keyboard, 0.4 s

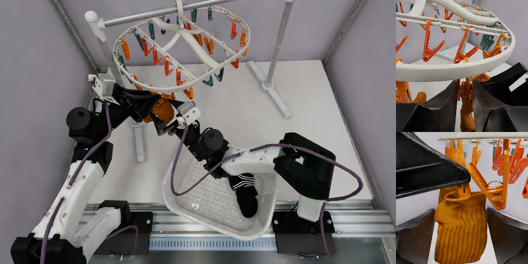R -133 555 402, -63 -38 68, 74 -1 67, 64. L -152 504 412, 73 -20 66, 62 -21 -75, 17. Camera 856, -4 87 49, 100 4 0

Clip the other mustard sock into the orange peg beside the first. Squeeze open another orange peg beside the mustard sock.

R> a1 s1 x20 L> x17
